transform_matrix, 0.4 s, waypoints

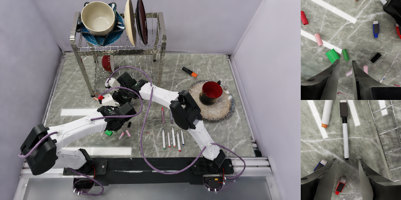R 351 151 43, 22 58 -78, 95 -32 3, 41. L 201 182 94, 56 30 -78, 46 -89 -1, 24. Camera -172 20 956, 50 -3 -87, -1 -100 2
right matrix: 0.235 0.946 0.223 0.351 0.745 -0.323 0.584 0.151 0.624 0.029 -0.781 0.043; gripper: 0.041
left matrix: 0.693 0.457 0.558 0.201 0.348 -0.890 0.296 0.182 0.632 -0.011 -0.775 0.094; gripper: 0.024

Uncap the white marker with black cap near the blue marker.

right matrix: 0.221 0.959 0.179 0.350 0.735 -0.285 0.616 0.163 0.641 -0.005 -0.767 0.016
left matrix: 0.694 0.456 0.558 0.201 0.348 -0.890 0.295 0.181 0.631 -0.010 -0.776 0.095
